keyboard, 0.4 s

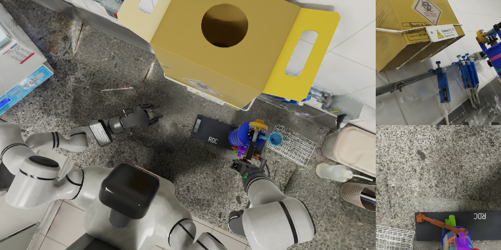R 166 634 -45, 10 98 18, -95 4 32, 14. L -112 765 133, 95 -14 28, 31 44 -84, 32. Camera 933, 0 99 11, 100 0 0

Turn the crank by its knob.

R> d6 s2 x6
